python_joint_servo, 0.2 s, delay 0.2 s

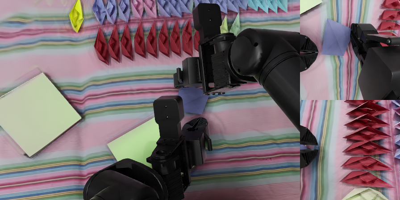R joints -35 -10 41 -45 -65 53 -15, 437 -80 16, 14 28 -95, 5 -96 -28, 7. L joints -11 7 -62 -68 59 8 28, 332 -109 23, 51 -41 -76, -15 -91 39, 0. Camera 144 17 1013, 25 -2 -97, -8 -100 0
right.servo_j([-0.612, -0.170, 0.722, -0.794, -1.131, 0.921, -0.263])
right.gripper.move(0.007)
left.servo_j([-0.192, 0.129, -1.075, -1.185, 1.031, 0.136, 0.484])
left.gripper.move(0.000)

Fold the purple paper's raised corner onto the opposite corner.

right.servo_j([-0.615, -0.167, 0.725, -0.784, -1.129, 0.924, -0.266])
right.gripper.move(0.008)
left.servo_j([-0.214, 0.139, -1.069, -1.193, 1.051, 0.155, 0.483])
